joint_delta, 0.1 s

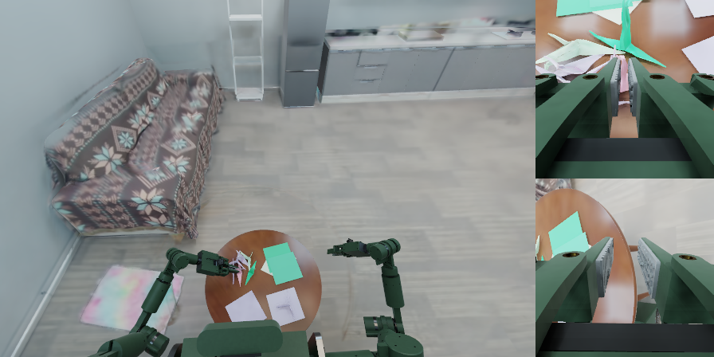R joints 132 -71 84 91 47 -103 -150, 513 -407 127, 37 44 -82, -8 -86 -50, 25. L joints -111 -94 117 -93 -42 85 51, 479 81 59, 8 -70 -71, -100 -7 -3, 7. Camera -62 -45 1274, 69 -4 -72, -6 -100 0

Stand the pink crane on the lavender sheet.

R500500500500500500500501 L500500500502499499501493
